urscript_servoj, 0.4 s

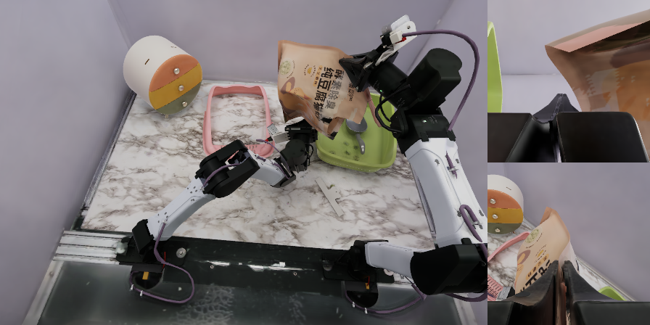R joints 6 68 74 3 -33 -10, 371 -179 435, 77 63 11, 59 -77 24, 8. L joints -57 147 95 71 -51 -91, 438 -168 173, 97 -8 22, -18 29 94, 0. Camera -184 27 827, 54 3 -84, 7 -100 1
servoj([0.1004, 1.1911, 1.2910, 0.0457, -0.5786, -0.1731]) # right
rq_move(232) # right
servoj([-0.9996, 2.5575, 1.6529, 1.2435, -0.8844, -1.5922]) # left
rq_move(255) # left

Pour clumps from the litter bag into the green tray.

servoj([0.2585, 1.2731, 1.4466, -0.2218, -0.4401, -0.2982]) # right
rq_move(255) # right
servoj([-1.0634, 2.4436, 1.5144, 1.0759, -1.0445, -1.6609]) # left
